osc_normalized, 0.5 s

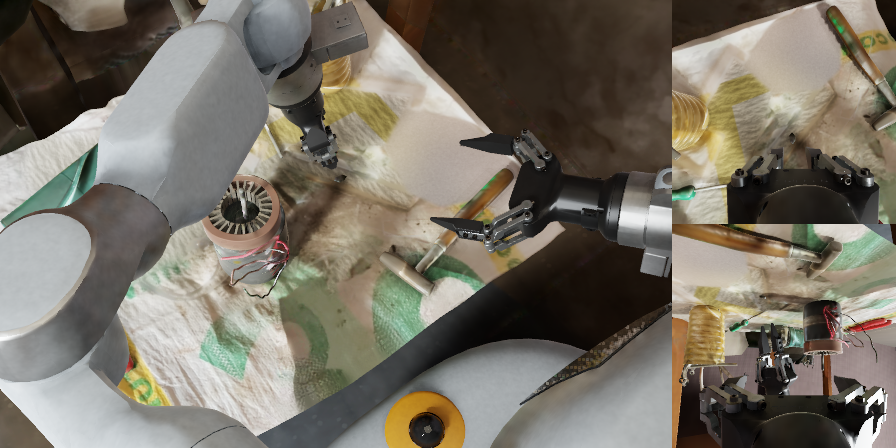R 362 -146 172, 81 50 -30, -53 85 0, 101. L 515 -98 72, -5 -23 -97, -95 32 -2, 27. Camera 61 227 962, 37 -27 -89, -60 -80 0

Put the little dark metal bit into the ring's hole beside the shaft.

[-0.001, 0.001, 0.004, 0.000, 0.000, 0.000, -1.00, -0.005, -0.007, -0.038, -0.004, 0.034, 0.044, 0.49]
